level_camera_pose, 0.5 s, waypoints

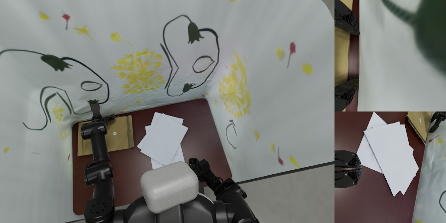R 128 1211 216, -41 67 63, 84 0 55, 0. L -456 1294 538, -11 81 58, 98 0 19, 92. Camera 1301, -1 91 41, 100 1 0
R532803304459567563584500555000 L386823385489581558598500519092

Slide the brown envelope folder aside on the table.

R532803304460567562584500554000 L386826384489581558598500519092
